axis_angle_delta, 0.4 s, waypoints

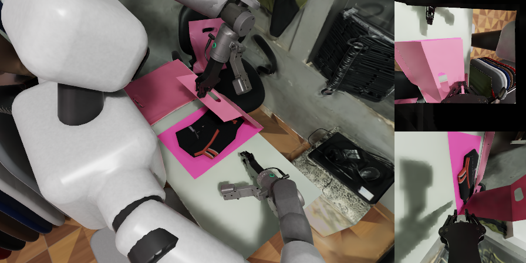R 392 -80 75, 24 81 -53, -4 55 83, 24. L 336 108 264, -39 4 -92, -92 -7 39, 6. Camera 5 -344 869, 32 47 -82, 82 -57 0

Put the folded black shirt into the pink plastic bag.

right position: 0.9 0.0 -0.1; rotation: -0.12 -0.98 -0.15 0.1; gripper: 2.5
left position: -2.2 -0.3 -3.3; rotation: 0.15 -0.98 -0.09 5.6; gripper: 0.0
